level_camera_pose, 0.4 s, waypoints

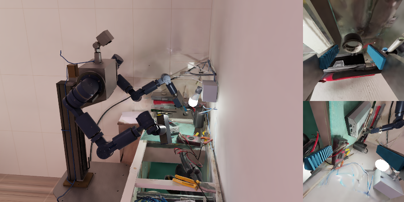R 117 723 1483, 37 39 84, -15 -87 47, 92. L 268 817 1992, 51 86 -4, 17 -5 98, 61. Camera 845, 0 34 94, 100 0 0
R529681621537539584485413547092 L567704748551586496517495598061

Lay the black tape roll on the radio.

L567706748551586495516496599061
